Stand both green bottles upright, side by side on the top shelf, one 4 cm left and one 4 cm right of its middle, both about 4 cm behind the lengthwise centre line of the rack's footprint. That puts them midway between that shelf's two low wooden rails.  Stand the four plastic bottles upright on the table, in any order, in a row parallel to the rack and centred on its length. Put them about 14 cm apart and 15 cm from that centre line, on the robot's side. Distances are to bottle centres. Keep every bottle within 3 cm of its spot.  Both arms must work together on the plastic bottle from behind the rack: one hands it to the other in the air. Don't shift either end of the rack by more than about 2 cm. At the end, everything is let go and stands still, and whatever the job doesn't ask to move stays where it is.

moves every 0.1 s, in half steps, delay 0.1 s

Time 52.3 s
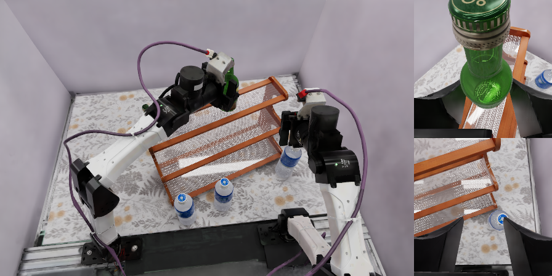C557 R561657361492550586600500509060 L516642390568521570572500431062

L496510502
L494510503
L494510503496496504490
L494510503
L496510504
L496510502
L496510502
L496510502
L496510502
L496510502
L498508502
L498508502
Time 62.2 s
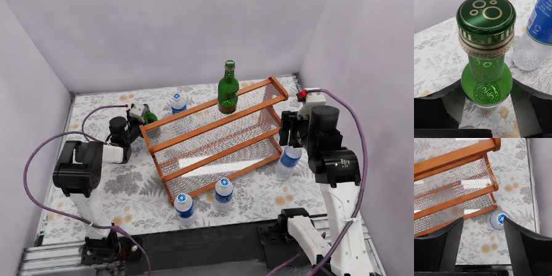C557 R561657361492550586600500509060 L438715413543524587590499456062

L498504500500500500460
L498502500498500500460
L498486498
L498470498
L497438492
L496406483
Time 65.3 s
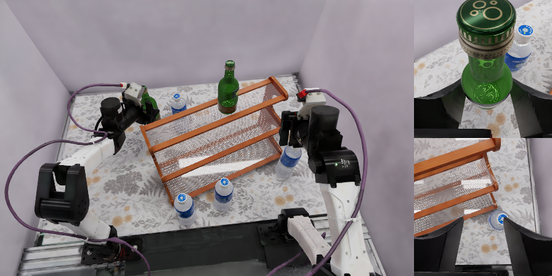C557 R561657361492550586600500509060 L444682409547522586588499452062

L553380453488502501490
L553404447482502502490
L554414445478502502490
L556412441480502502490
L559406435482502500490
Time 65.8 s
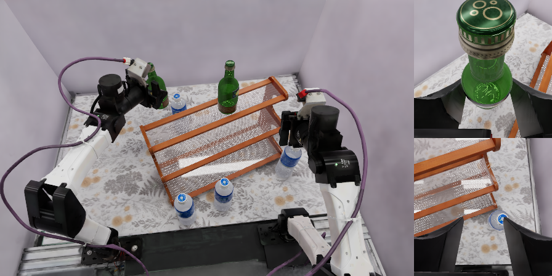C557 R561657361492550586600500509060 L457653404553518583584502446062

L566414424484504500490
L573428415484504500490
L574464417482504502490
L570494424482504502490
L563508434482502502490
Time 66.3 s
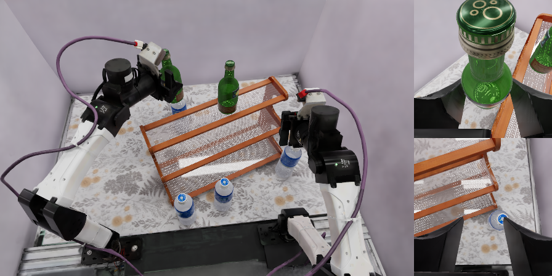C557 R561657361492550586600500509060 L474634392561518577578502438062

L561514448484498502490
L565506456488496501490
L570498465492496499490
L548502483494494499490
L541524496492492501490
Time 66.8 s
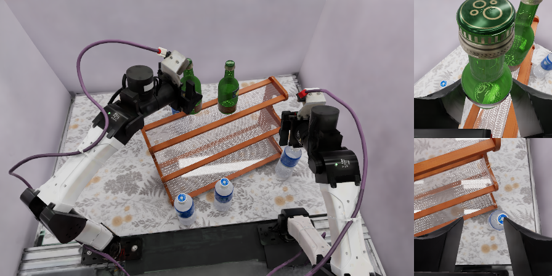C557 R561657361492550586600500509060 L490633380566521572573501432062

L534540503490490503490
L534544505490490503490
L532540505490492501490
L528542503492494501490
L517542508494492499490
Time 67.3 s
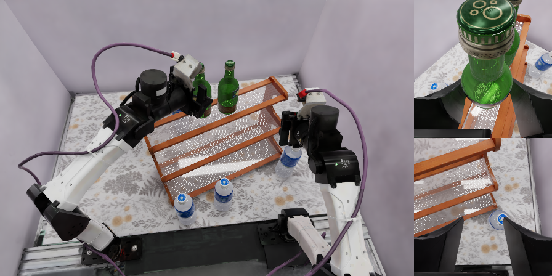C557 R561657361492550586600500509060 L496635378567523571573501431062

L513544511494492499490
L511550509494492501490
L509540507494492499490
L508536505494492499490
L506534505494494497490
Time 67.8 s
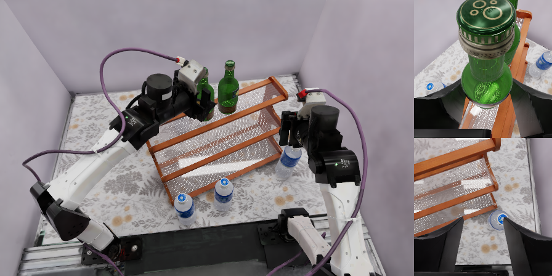C557 R561657361492550586600500509060 L498639378566524571573501432062

L504534504496494498490
L502532502496494500490
L500524500496494500490
L498510500496494498490
L498510498496494498490
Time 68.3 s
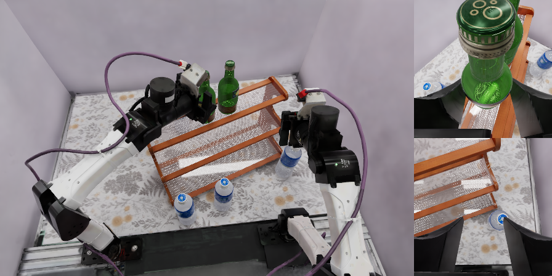C557 R561657361492550586600500509060 L498643379566524571573501432062

L498512498496494498490
L498512498496494498490
L498510496496494500490
L496510496
L496510496
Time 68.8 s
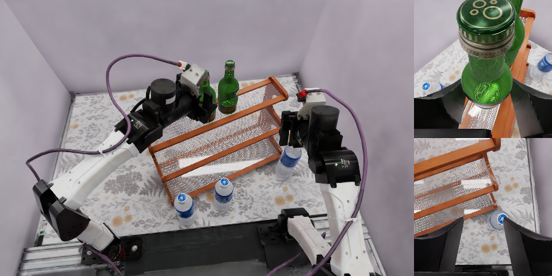C557 R561657361492550586600500509060 L499643380565523573575500434062

L496510496
L496510496
L496510496498502504531
L498508496498502504531
L498508496498502504529
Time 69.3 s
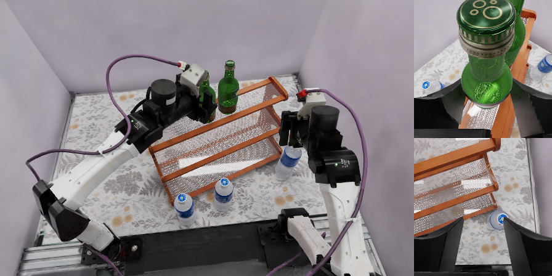C557 R561657361492550586600500509060 L498643379564523574576499435063

L500530498491502509500
L487550485487502513500
L471554469485502515500
L444552458487504513500
L420542454489506511500
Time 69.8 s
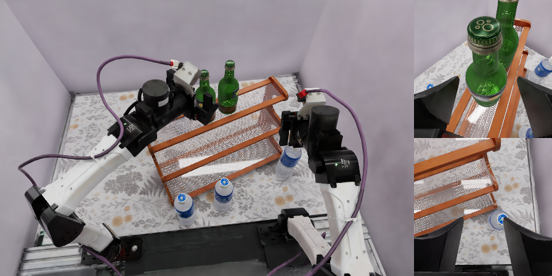C557 R561657361492550586600500509060 L497637377565516574576499435092

L416530460491508509500
L416540496491510507500
L425562525491516509500
L435582544489518511500
L448584557489520511500
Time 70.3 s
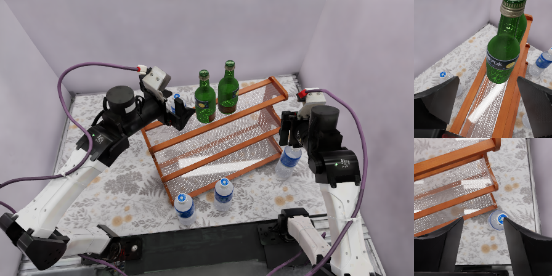C557 R561657361492550586600500509060 L478636373566515574575497433092

L462572561493522505500
L467566567496522504500
L469576575494520503500
L466580579494518503500
L466578577494518501500
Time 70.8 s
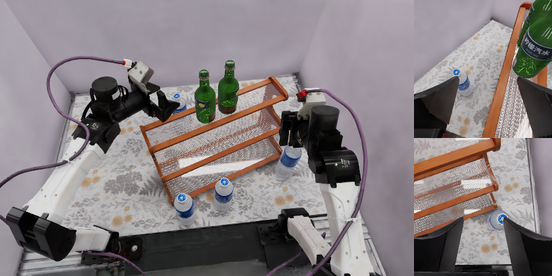C557 R561657361492550586600500509060 L468643385570515570571497429092

L467582575496518502500
L465586571496518502500
L465590569496518500500
L468602561496518500500
L471612553496516500500
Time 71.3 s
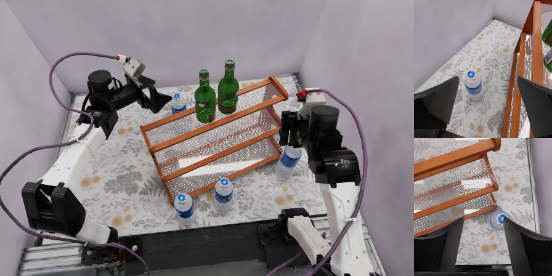C557 R561657361492550586600500509060 L460651399575512565566496425092

L471618545496516500500
L476622536498514500500
L477622528500512500500
L478626520500510500500
L481628514500510500500
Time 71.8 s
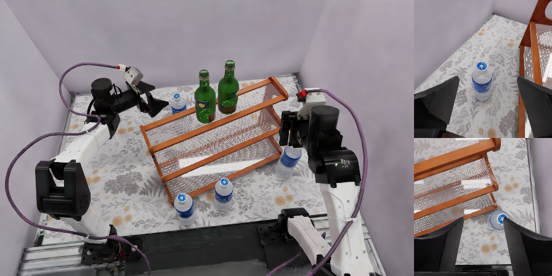C557 R561657361492550586600500509060 L456668407579510561562496421092

L481628512500508500500
L481626508498506500500
L483598504
L484590502498504500500
L484582500
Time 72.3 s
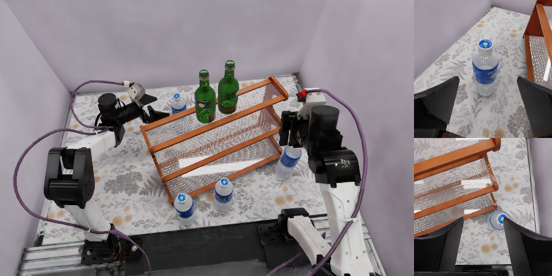C557 R561657361492550586600500509060 L454684408581508559559497419092

L484590498494504501500
L484596498490504501500
L486584497488502501500
L486576495490502501500
L486570495488502501500
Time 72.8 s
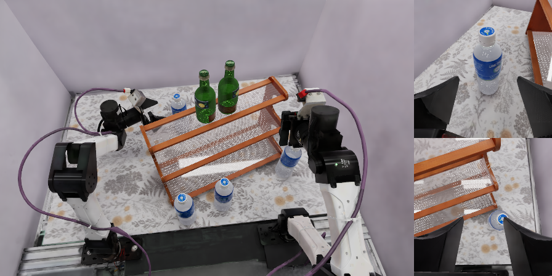C557 R561657361492550586600500509060 L453691409582505558558501418092

L486570495488502501500
L484574494486502501500
L485578492484500500500
L485578492484500500500
L487572493484500500500
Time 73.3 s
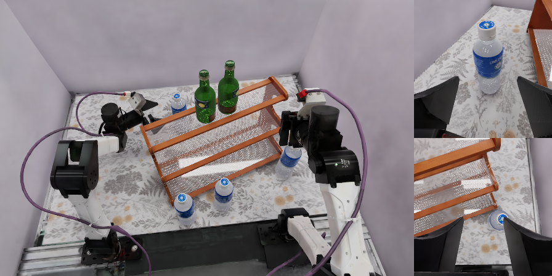C557 R561657361492550586600500509060 L453694409582503557557503418092

L487566493484500500500
L487560493482500500500
L487558493482500500500
L487560493482500500500
L487560493482500500500
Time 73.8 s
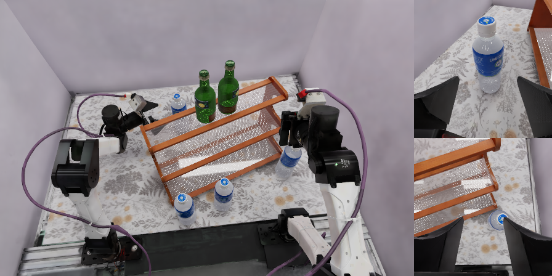C557 R561657361492550586600500509060 L453696409582502557557503418092

L489554493482500500500
L495536493488500501500
L499516494492502501500
L502504496
hold
